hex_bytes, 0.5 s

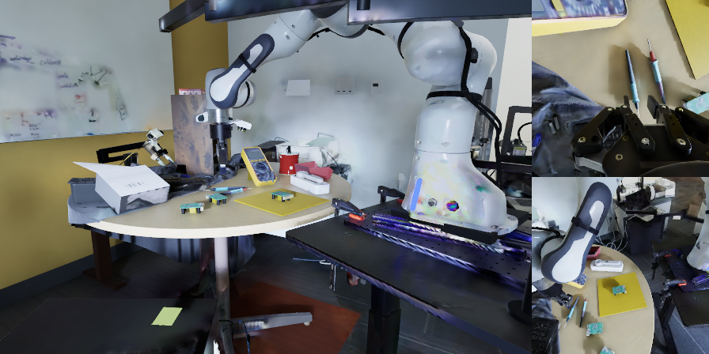R -157 227 1173, 1 100 1, 20 1 -98, 36. Camera 304, 0 21 98, 100 1 0

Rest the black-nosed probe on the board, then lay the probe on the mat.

7D98118F680580D6F0970
